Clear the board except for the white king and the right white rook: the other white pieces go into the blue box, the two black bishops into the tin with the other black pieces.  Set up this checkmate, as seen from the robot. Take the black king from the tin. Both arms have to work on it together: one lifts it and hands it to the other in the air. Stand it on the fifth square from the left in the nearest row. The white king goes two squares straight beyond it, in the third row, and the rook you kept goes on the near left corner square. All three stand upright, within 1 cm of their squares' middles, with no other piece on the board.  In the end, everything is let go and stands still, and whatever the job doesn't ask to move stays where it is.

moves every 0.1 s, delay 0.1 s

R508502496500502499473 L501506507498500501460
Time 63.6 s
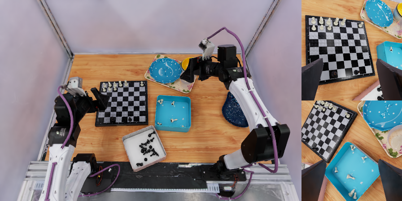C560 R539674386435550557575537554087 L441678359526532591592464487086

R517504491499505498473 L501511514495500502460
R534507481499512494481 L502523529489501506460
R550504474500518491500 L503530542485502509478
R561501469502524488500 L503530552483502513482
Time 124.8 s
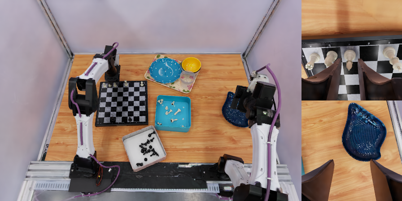C560 R597686354520565573596500474060 L444731414500594533600501496026

L501492503
L501492503
L501493502
L500493501
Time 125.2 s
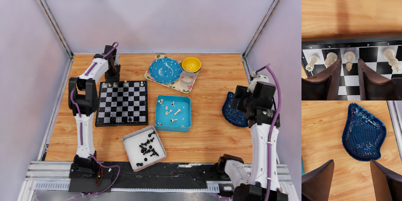C560 R597686354520565573596500474060 L444730415501594534600501496026

L500493501
L500493501
L500493501
L500494501
L500494501
L500494501
L500496500
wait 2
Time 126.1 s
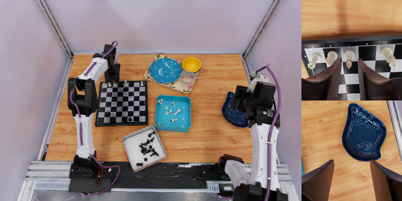C560 R597686354520565573596500474060 L444729415501593536600500496026

L500502499
L500502499
L500502499499500500474
L500503499499500500474
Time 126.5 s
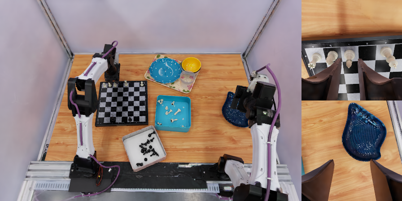C560 R597686354520565573596500474060 L444728415501593536600500496021

L500502499499500500484
L500502499499500501492
L500502499499500501492
L500502499499500501492
L500493497
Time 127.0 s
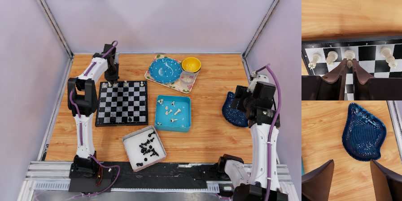C560 R597686354520565573596500474060 L444728416501593536600500496009

L500485494
L505467488499504500492
L509452482499507500492
L530449467500514500492
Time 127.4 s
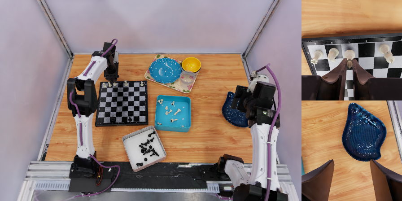C560 R597686354520565573596500474060 L444724415501594535600500496009

L550452456501520500492
L571470444499527500492
L583491436496532501492
L581509436494533502492
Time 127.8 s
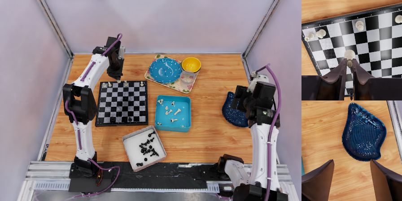C560 R597686354520565573596500474060 L457707405508591540598500479009

L576517439494532503492
L572515442496531503492
L573509445498531502492
L574504446500530501492
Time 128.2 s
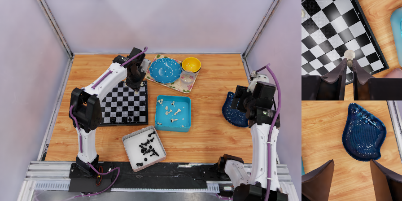C560 R597686354520565573596500474060 L482709387518593531586500450009

L575503446500529500492
L570507449500525500492
L566511454500522500492
L554523465499515501492
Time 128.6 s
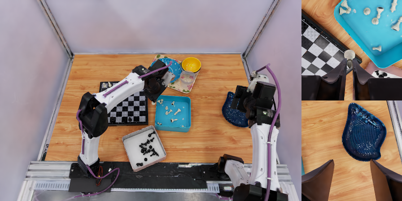C560 R597686354520565573596500474060 L504708371527593526569500427009

L543538474498509502492
L526554485498504503492
L515562493498501502492
L506560495
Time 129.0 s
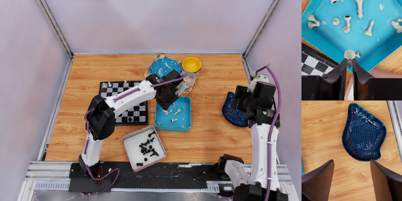C560 R597686354520565573596500474060 L516713363530593523560500420009

L505554497
L506544498
L506537498
L504530497
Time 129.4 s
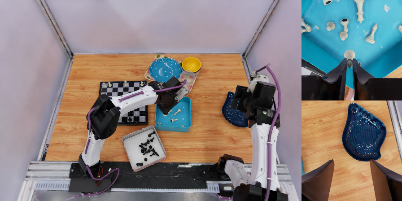C560 R597686354520565573596500474060 L517723363530593523560500420009

L502527495498499503492
L500525494498500504492
L499525493497500504492
L499525493497500504492
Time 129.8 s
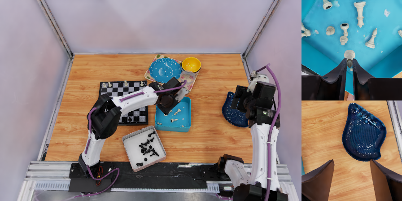C560 R597686354520565573596500474060 L518724364531592524560500420009

L499524493497500504492
L498523493497500504492
L498516493498500503492
L499506496
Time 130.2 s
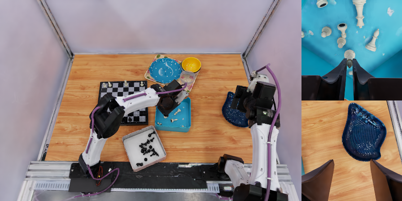C560 R597686354520565573596500474060 L518730362529593521560500420009

L501498500
L501495502
L500496502
L499496502
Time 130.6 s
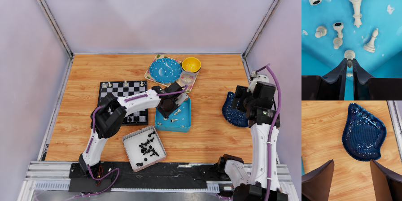C560 R597686354520565573596500474060 L518732361528594520560499420009

L499496502
L500496501
L500496501
L500496501
L500496501
L500496501
L500496501
L500496501
L500496501
L500496501
L500497500
L500497501
L500496500500500499518
L500495500500500499518
L500488500500500500516
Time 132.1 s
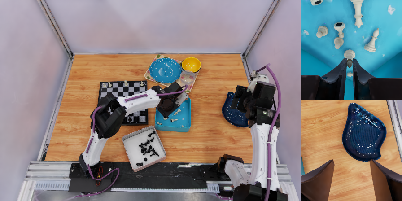C560 R597686354520565573596500474060 L518731362528594521560500420017

L499482499
L498467499500498500500
L498453500500497500500
L480447509500490500500
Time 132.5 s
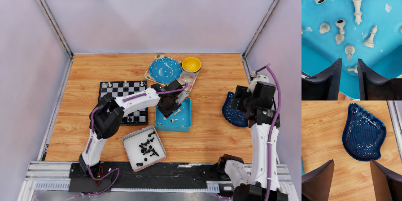C560 R597686354520565573596500474060 L517724362528594521560500420025

L461448518500485500500
L438468527498479502500
L422485539497474503500
L418501543497471504500
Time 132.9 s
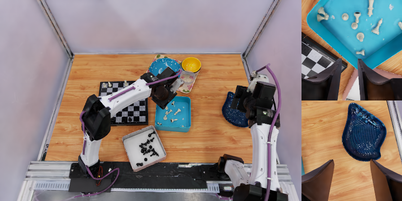C560 R597686354520565573596500474060 L509709368529592527570499429025

L419514539496471504500
L422518535495471504500
L425516536496471502500
L426512539497471501500
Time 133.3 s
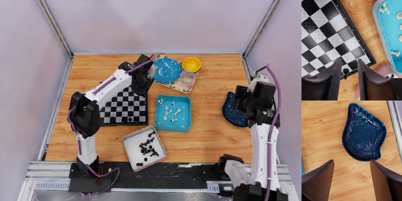C560 R597686354520565573596500474060 L484709382518593533588500453025

L426511540498471501500
L426512540498472501500
L428513542498474501500
L434517543497478501500
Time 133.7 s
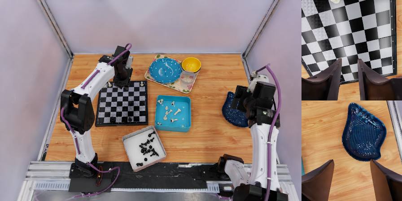C560 R597686354520565573596500474060 L460708394508592537598499482025

L439524541496481501500
L450533534494488501500
L459538529494494501500
L475546524495498501500
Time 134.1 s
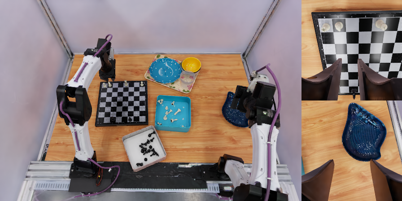C560 R597686354520565573596500474060 L439711408499592539600499503025

L487552522496501501500
L497550519497503500500
L500547518498503500500
L500540514498503500500
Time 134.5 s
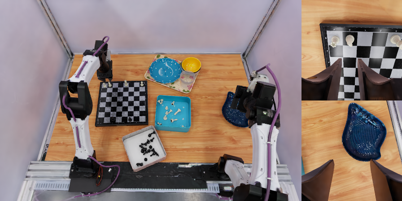C560 R597686354520565573596500474060 L436719412498593537600500505025

L500535511498503500500
L499529507498503500500
L499526504497502500500
L499524502497502499500
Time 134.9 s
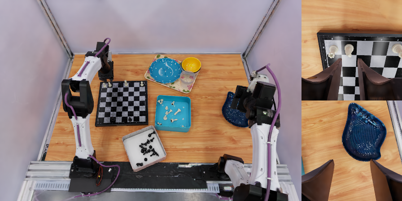C560 R597686354520565573596500474060 L436723415498593538600501504025

L499525501496502499500
L499525501496502500500
L499525500496502500500
L499523500496502500500
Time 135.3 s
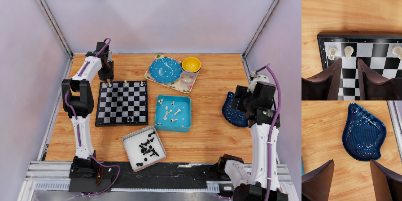C560 R597686354520565573596500474060 L436724415498592538600501504025

L499515499497501500500
L499507499
hold
hold
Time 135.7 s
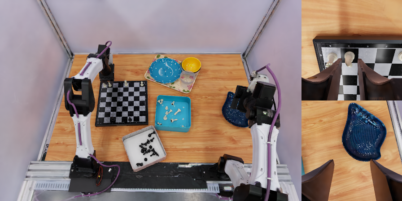C560 R597686354520565573596500474060 L436729415498594535600501502025

L500499499
L500499498
L500499499
L500498499
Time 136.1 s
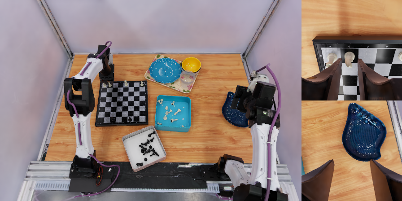C560 R597686354520565573596500474060 L436730415498594535600501502025

L500497500
L500497500
L500497500
L500497500
L500497500
L500497500
L500497500
L500497500
L500497500
L500497500
L500497500501500499474
L500497500501500499474
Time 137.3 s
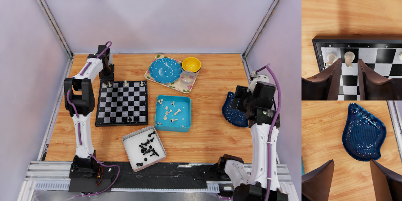C560 R597686354520565573596500474060 L436730415498594535600501502021

L500497500501500500484
L500497501501500500491
L500497501501500500491
L500497501501500500492
L500488499
L500479498
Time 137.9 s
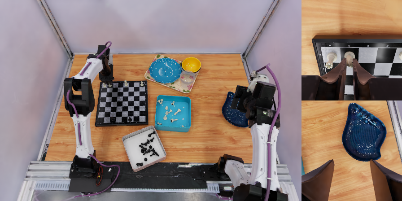C560 R597686354520565573596500474060 L436730415498594535600501502009

L505463492501503500492
L510449486500506500492
L532447478500512500492
L554452470501517500492
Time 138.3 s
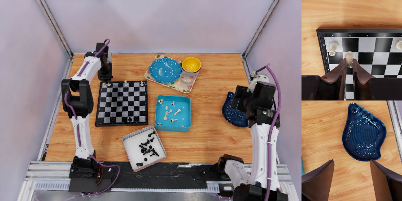C560 R597686354520565573596500474060 L436722412499594535600501501009

L576470461500523500492
L588488456498526500492
L586503454496527501492
L580510457495527501492
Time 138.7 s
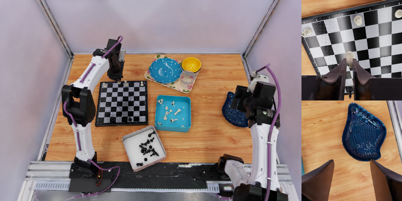C560 R597686354520565573596500474060 L457709403508592539598500480009

L577510459497527501492
L578506461498528501492
L580503461500528500492
L582501462500529500492
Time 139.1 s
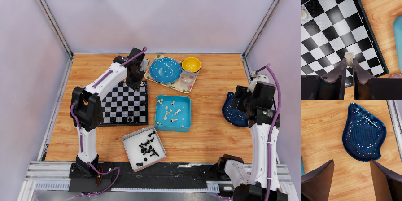C560 R597686354520565573596500474060 L481711390517593533589500454009

L582501464501528500492
L584502467501527500492
L583510466499525501492
L581518462497524504492
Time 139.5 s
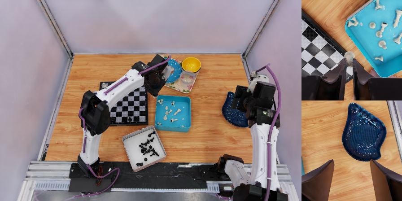C560 R597686354520565573596500474060 L506707378529591531573500432009

L573525463496520505492
L566527464496518505492
L549536471496512505492
L536544477497507505492
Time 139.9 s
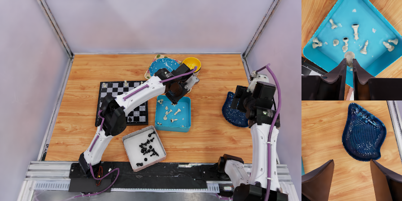C560 R597686354520565573596500474060 L530709368534591525557501418009

L520554485497503505492
L513559493498501503492
L509558496498500503492
L508552498
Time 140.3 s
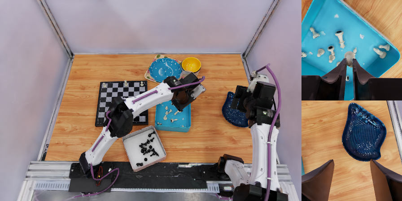C560 R597686354520565573596500474060 L535719364533592521553500415009

L511539500
L511534500
L508530498
L507527497
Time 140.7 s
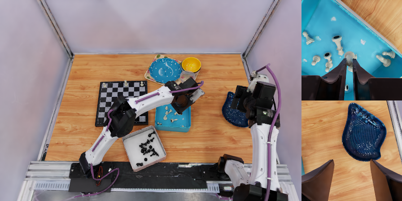C560 R597686354520565573596500474060 L536725364534592521553500415009

L505526496498500502492
L504525496498500503492
L503525495498500503492
L503524495498499503492
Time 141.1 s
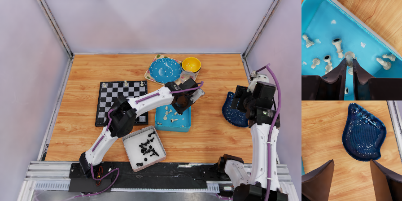C560 R597686354520565573596500474060 L536726365535591522553500415009

L503522495498500503492
L502517495498500503492
L501508496
hold
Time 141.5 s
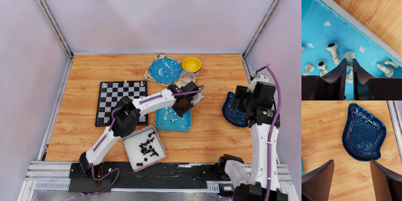C560 R597686354520565573596500474060 L537733363532593520553500415009

L501494501
L500493502
L500494502
L500494502
L500494502
L500494502
L500494502
L500494502
L500494502
L500494501
L501494501
L501494501
L501495501
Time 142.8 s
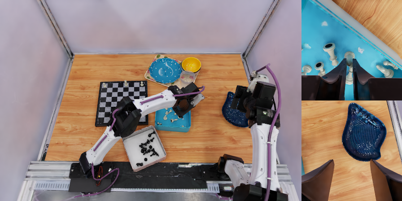C560 R597686354520565573596500474060 L537733363531593520553500415009

L501495501
L500496501
L500496501
L500496501500500499518
L500495501500500499518
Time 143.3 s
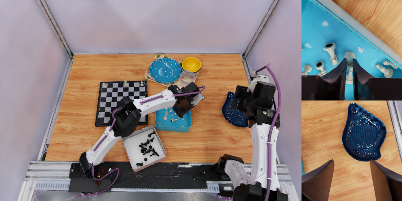C560 R597686354520565573596500474060 L537733363531593520553500415009

L500487501500500499516
L500480499
L498464498500498500500
L496452497499497500500
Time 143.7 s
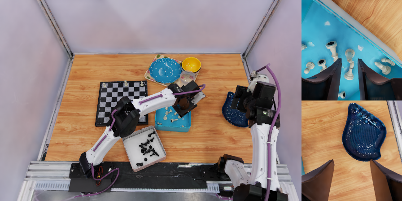C560 R597686354520565573596500474060 L538727364533592521553500415026

L474449505499491501500
L452452512498486502500
L426473520497481504500
L410492531496476505500
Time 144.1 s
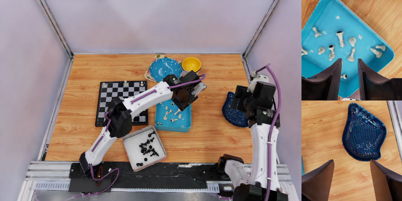C560 R597686354520565573596500474060 L533710365535590524558499419026

L404513535495473506500
L410522537495473505500
L418524536497473503500
L422521536498473502500
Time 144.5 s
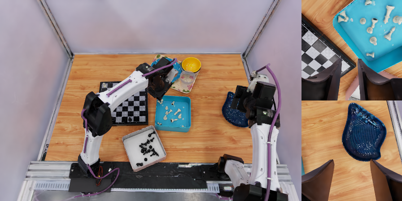C560 R597686354520565573596500474060 L503707376524593529578500437026

L422517536499473501500
L420514537499472500500
L419515536499473500500
L418517535498473501500
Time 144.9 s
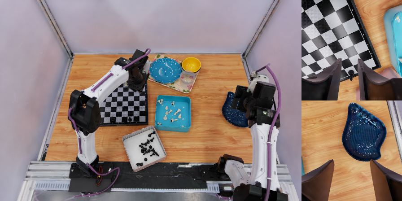C560 R597686354520565573596500474060 L478708387515593534592500462026

L419518533498475501500
L419519533497477501500
L423522533497480501500
L426524535497482501500
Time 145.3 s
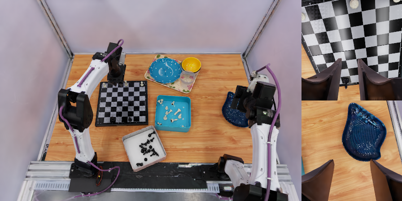C560 R597686354520565573596500474060 L452707398505592538599499489026

L438533533496489501500
L449542529494494501500
L468555524493500501500
L483561524495503500500
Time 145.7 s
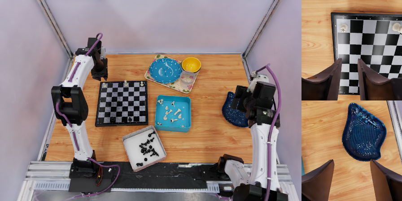C560 R597686354520565573596500474060 L431709407497592539600500506026

L495560521496504499500
L500556519497504499500
L500548514497503499500
L499544510497503499500
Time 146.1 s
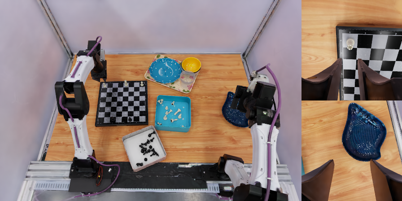C560 R597686354520565573596500474060 L428719413497592538600501505026

L499537505496503499500
L500534502496503499500
L499533499495502499500
L499533498494502499500
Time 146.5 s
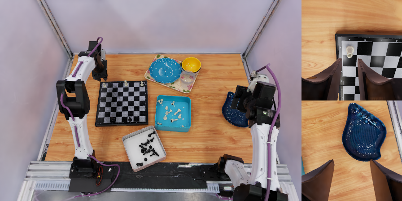C560 R597686354520565573596500474060 L428721415497592540600501505026

L499533497494502499500
L500533497494502499500
L500531496494502499500
L499524495495501499500
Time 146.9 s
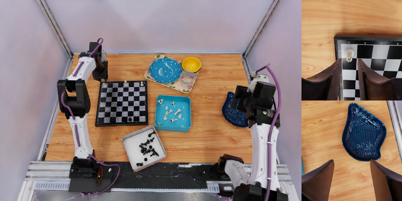C560 R597686354520565573596500474060 L428726415498593538600501504026

L499512497497501499500
hold
L500495502
L501495502
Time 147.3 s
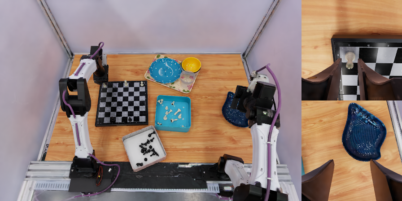C560 R597686354520565573596500474060 L428731414499594534600500503026

L501495501
L501495501
L501495501
L501496501
L501496501
L501496501
L500496501
L501496501
L501496501
L500496501
L500496501
L500496501
L501496501
L500496501501500500474
L500497501501500500474
L500497500500500500484
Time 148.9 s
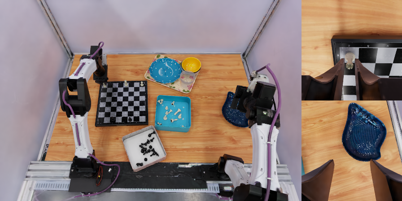C560 R597686354520565573596500474060 L428730414499594535600500503013

L500498500500500500492
L500498500500500500492
L500499499500500500492
L500490497
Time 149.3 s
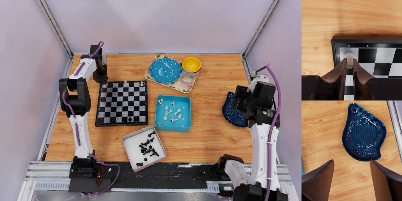C560 R597686354520565573596500474060 L428730415499594535600500503009

L500480495
L507462489500503500492
L513447484501506500492
L536450472500513500492
L559460462500519500492
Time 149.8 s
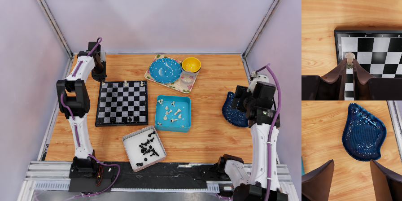C560 R597686354520565573596500474060 L429717412499593537600500501009

L579481454497524500492
L587502449495527501492
L584516449493528502491
L579520452493528502491
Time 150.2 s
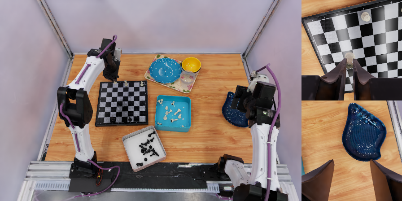C560 R597686354520565573596500474060 L452707401508592539598501478009

L577517455495528502491
L577512457497528501491
L577509456498528501491
L578509456498528501491
